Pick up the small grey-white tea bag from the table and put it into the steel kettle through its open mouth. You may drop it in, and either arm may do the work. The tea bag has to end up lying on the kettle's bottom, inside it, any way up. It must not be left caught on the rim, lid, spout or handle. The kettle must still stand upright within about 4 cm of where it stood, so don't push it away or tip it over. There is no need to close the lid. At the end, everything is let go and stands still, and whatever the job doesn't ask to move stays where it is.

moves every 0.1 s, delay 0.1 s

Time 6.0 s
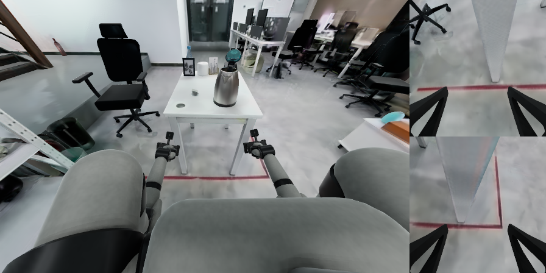C545 R581659388511566574598479504089e574607270 L440663385485567572597522499089e453607268

R501504482 L503463500507501495500
R502507475 L504457498507501493500
R503509469 L511449499508502492500
R502509467e497509469 L516444500509503492500
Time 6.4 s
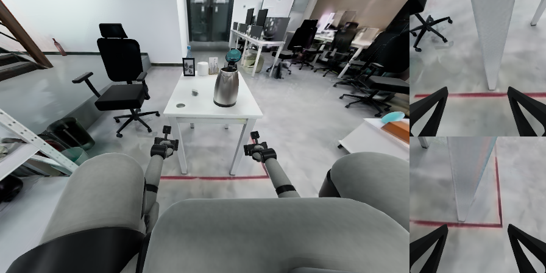C545 R580659382511565575598479504089e574609264 L442647386490560579599516501089e451609264

R503509467e495508468 L521442502508503493500
R501510466 L524444502507503494500
R499508467 L527443505506502494500
R501508467 L529442508506502495500e515499516
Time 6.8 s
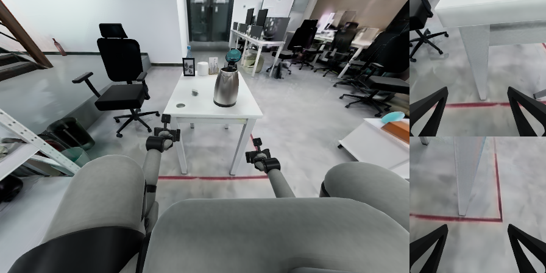C545 R581661370512565575598479503089e573612252 L449625386497552585600508498089e452609263

R502508467 L533441514506502496500
R500508467 L535443516504502496500
R501507468 L534446521502502497500
R500506469e492499470 L534445526502501498500
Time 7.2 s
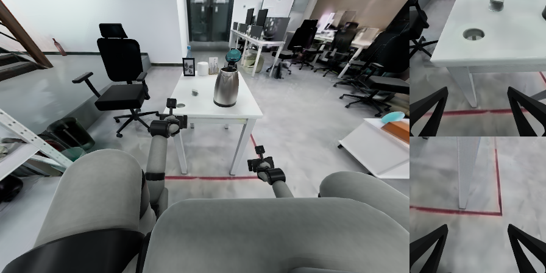C545 R581664357512566574598479504089e574613240 L462604391502548588600503496089e459607273

R501506469e491498470 L534453535499501498500
R499507468 L532460541497501499500
R498506472 L522469543495501500500e526461547
R499505476 L518476541495501500500e523459541
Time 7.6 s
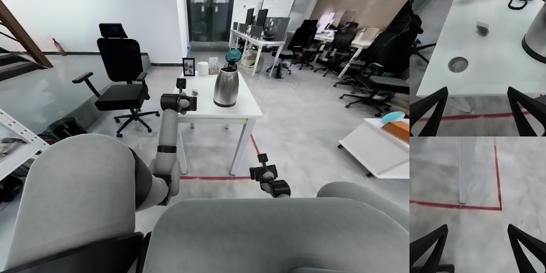C545 R582666344512566574598479503089e571612228 L475587408503552585600502495089e467594293

R500502482 L512486533495501499500
R500501486 L507491526496501500500
R499501491 L501494518
R499501495 L501495511
